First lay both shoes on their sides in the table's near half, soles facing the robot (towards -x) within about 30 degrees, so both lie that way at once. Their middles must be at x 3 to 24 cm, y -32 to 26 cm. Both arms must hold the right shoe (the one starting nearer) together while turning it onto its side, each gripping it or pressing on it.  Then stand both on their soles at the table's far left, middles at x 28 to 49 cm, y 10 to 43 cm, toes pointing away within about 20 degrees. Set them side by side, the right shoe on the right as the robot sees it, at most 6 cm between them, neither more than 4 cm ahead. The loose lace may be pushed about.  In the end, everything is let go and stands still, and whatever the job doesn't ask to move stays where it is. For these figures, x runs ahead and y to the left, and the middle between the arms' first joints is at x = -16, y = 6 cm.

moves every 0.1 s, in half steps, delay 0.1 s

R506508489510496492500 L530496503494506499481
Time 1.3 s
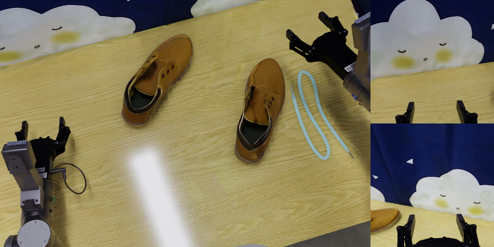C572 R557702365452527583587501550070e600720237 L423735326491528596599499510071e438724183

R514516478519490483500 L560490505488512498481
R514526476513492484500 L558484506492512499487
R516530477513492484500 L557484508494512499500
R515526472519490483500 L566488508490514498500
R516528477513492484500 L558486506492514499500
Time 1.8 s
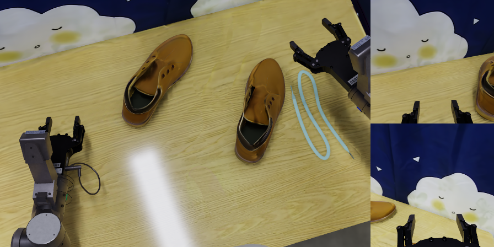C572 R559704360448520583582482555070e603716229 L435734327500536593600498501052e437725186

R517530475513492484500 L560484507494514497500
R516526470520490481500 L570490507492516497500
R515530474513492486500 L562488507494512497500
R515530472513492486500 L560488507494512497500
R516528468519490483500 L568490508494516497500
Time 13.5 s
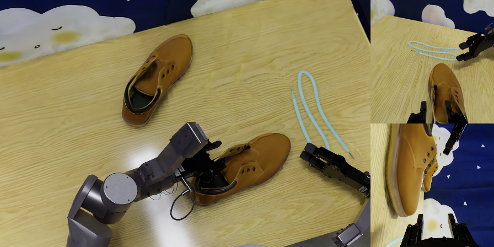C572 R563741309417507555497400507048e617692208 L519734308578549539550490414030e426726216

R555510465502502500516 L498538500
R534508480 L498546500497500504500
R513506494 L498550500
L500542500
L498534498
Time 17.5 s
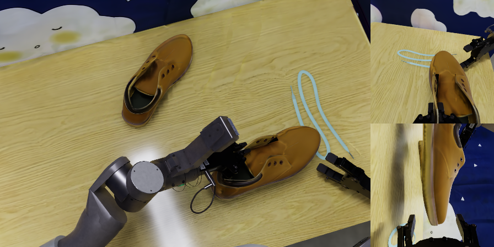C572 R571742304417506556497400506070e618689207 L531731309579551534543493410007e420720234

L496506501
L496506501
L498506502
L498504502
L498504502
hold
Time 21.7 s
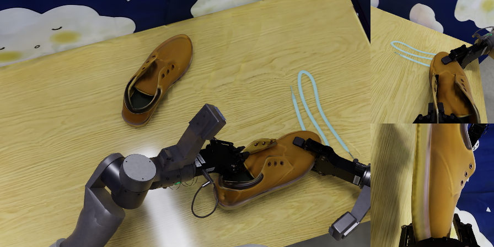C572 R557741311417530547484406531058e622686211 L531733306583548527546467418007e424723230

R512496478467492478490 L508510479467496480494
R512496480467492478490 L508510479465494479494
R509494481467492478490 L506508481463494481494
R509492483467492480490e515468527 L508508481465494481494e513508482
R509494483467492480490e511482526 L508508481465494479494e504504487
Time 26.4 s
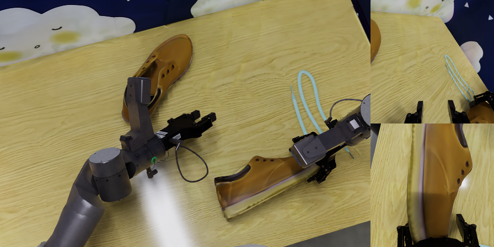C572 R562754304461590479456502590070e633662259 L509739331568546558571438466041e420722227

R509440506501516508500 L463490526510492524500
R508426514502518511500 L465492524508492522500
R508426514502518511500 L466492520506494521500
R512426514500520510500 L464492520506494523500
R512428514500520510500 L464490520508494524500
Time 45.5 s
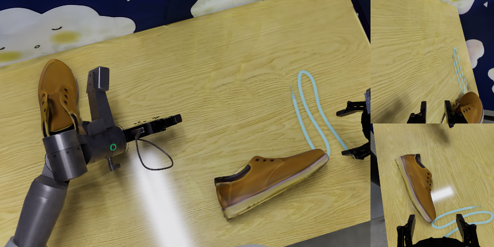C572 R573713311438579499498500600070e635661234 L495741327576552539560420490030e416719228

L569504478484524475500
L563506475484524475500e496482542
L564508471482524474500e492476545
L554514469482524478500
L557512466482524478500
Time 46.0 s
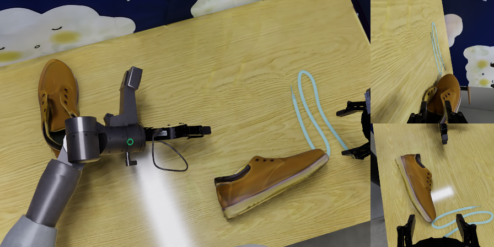C572 R573713311438579499498500600070e635661234 L511742320592536514538408492030e418717237

L534506482488514488500
L528506483490510488500e495482530
L531502477488512486500e492478533
L529512475488514490500
L519506487493510493500
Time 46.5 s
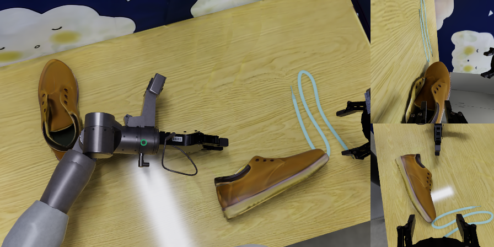C572 R573713311438579499498500600070e635661234 L521744313597524498523403499030e420715244

L516502489493508493500
L514500488493506493500e491480525
L517502487493506493500e487474528
L508508489496506497500
L508506489496506497500
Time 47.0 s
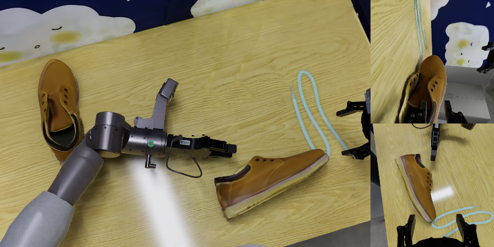C572 R573713311438579499498500600070e635661234 L525745310598516491517401504030e421712249

L512502490495506495500
L512500490495506495500e498480524
L512500492497504495500e491474527
L503504496
hold
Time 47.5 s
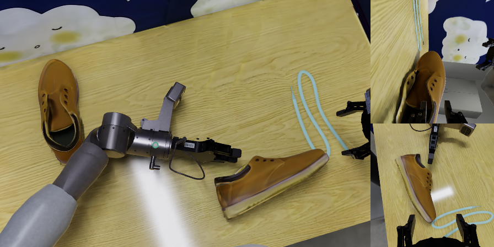C572 R573713311438579499498500600070e635661234 L527746307598512486513401507030e422710253

hold
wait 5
L515500484500502500500
L528502469500504500500
L536504458
L533504461e491492503
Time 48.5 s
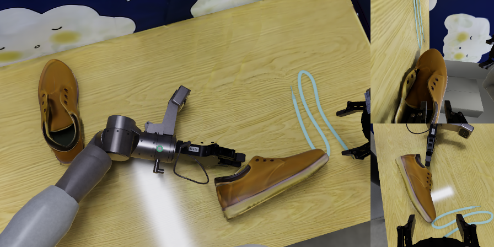C572 R573713311438579499498500600070e635661234 L531746303598512485514401506030e421709253

L526502470e488486510
L514508476
L508504487500502502470
L503502492500502502470
L503500494500500500481
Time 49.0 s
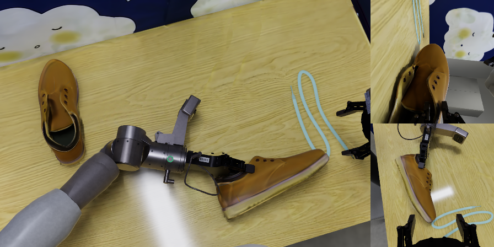C572 R573713311438579499498500600070e635661234 L535746299598512484513401507019e420709253

L498506498500500502483
L496508499500500502483
L496508499500500502484
L498476500
L498444500
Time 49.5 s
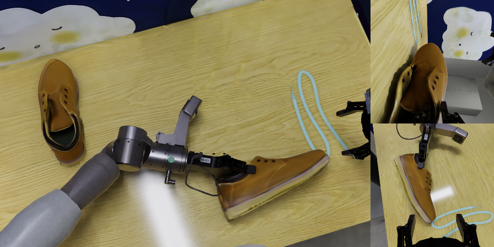C572 R573713311438579499498500600070e635661234 L535745299598512484513401507017e420708253

L508438503511494506490e463470503
L521446508520486512487e464474499
L526454501522484514489
L526454501522484514490
L528448505522482512490
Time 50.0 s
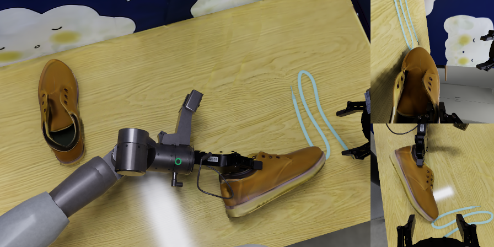C572 R573713311438579499498500600070e635661234 L539736301596527499527404496011e413704252

L530442501521484510490
L531442497521486510490e507510495
L533444498522486512490e516514499
L525456494512492502490
L518470489503500494490
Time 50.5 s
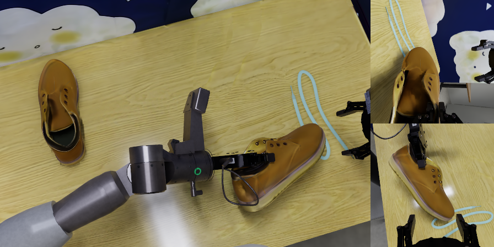C572 R573713311438579499498500600070e635661234 L543728302591538516540410485011e413705251

L507486495
L507486497
L507486497
L507486497
L505488497
L504492499
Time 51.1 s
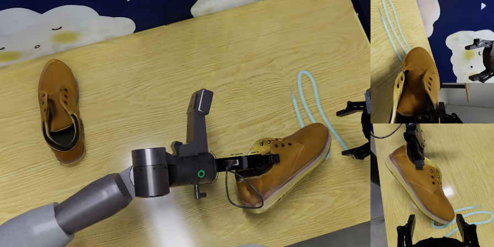C572 R573713311438579499498500600070e635661234 L544726302592536517539409485011e413705251

L502496498
hold
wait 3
L500500502502500500490e500502498
L496502509508498503490e503508494
L491506519513496508490e508516487
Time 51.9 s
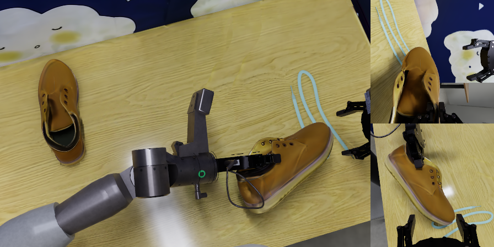C572 R573713311438579499498500600070e635661234 L544725302592536518539409483011e414706250

L485510528518492511490e512524480
L479512539522488514490e515532474
L466514551525484519490e520536467
L452514562527478521490e523540462
L434514573526472523490e525542454
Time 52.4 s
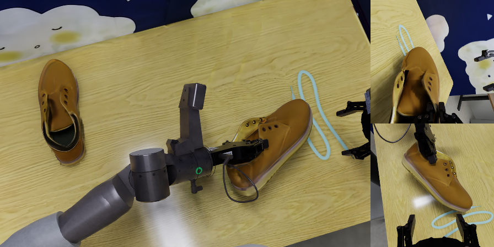C572 R573713311438579499498500600070e635661234 L536729314582544537555422471011e418713244

L414518580526468527490e525542450
L394518582525462529490e528540446
L374520579521456532490e528536444
L358522568516454533490e528532444
L348520556514454533490e528528444
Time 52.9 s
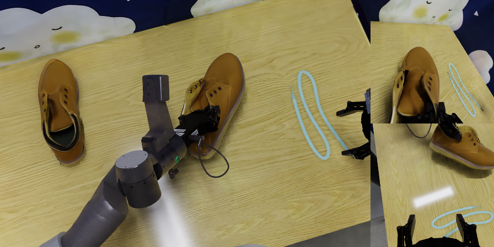C572 R573713311438579499498500600070e635661234 L507734335548551571583448481011e424722232

L343520539510454532490e526524444
L345520523506456532490e523520449
L358516509503460529490e522516455
L380512499502468523490e519512463
L412508494501476516490e514508470
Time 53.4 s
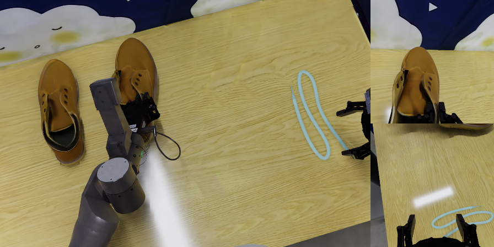C572 R573713311438579499498500600070e635661234 L473737341509553584595471508011e429727221

L444506494500484512490e507504483
L478502496501494506490e503502492
L494500499
hold
L494498501
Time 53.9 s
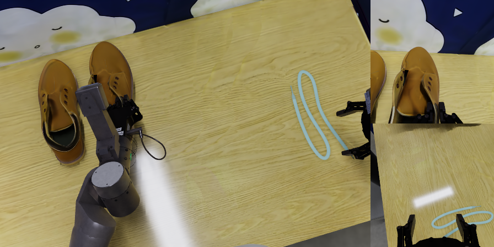C572 R573713311438579499498500600070e635661234 L464738340499553585596477516011e431728218

L494498501
L496498499
hold
hold
hold
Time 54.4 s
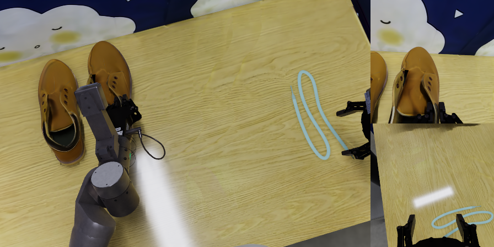C572 R573713311438579499498500600070e635661234 L464738340498553585596478516011e430727217

hold
L489522496
L477544490498502502490
L481550491
L491536496
L500516500500500500521
L500508500500500500521
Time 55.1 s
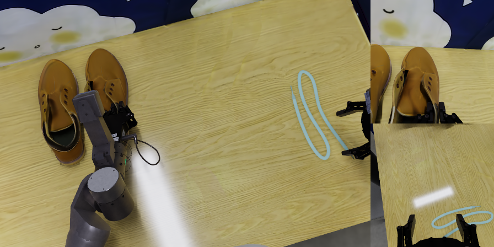C572 R573713311438579499498500600070e635661234 L461745339498554584596479516012e427727214

L500504500500500500518
L500506500
L500506500
L500506498
L500506498
L501464496
L501420494
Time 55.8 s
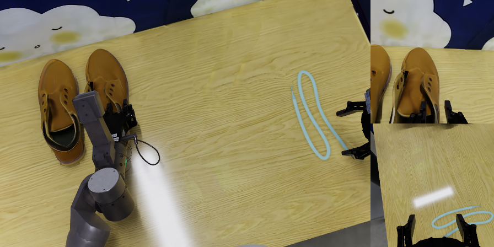C572 R573713311438579499498500600070e635661234 L461745339498554584597479516030e427727214

L509386494502506498525
L516384489505512497524
L507428493504506499516
L500468500
L500494500
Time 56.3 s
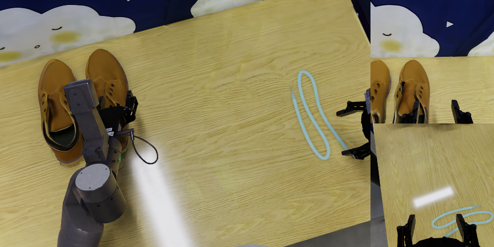C572 R573713311438579499498500600070e635661234 L463726336502554584597479511054e430727219

L500494500
L500494500
L502494500
hold
hold
hold
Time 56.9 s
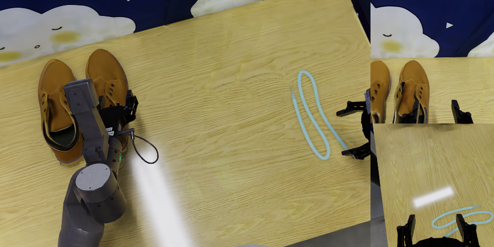C572 R573713311438579499498500600070e635661234 L463726336502554584597479511054e430727219

hold
hold
hold
hold
hold
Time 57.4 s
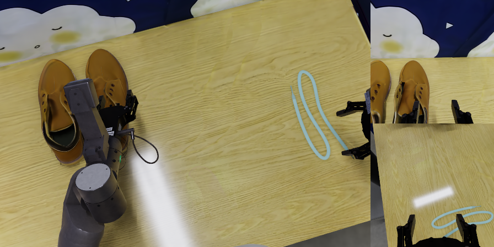C572 R573713311438579499498500600070e635661234 L463725336502554584597479511054e430727219

hold
hold
hold
hold
hold
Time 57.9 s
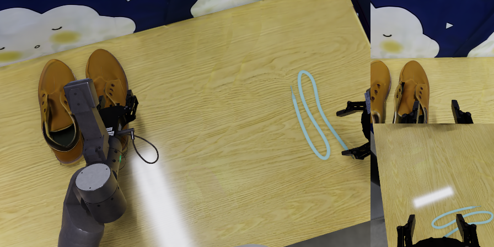C572 R573713311438579499498500600070e635661234 L463725336502554584597479511054e430727219

done
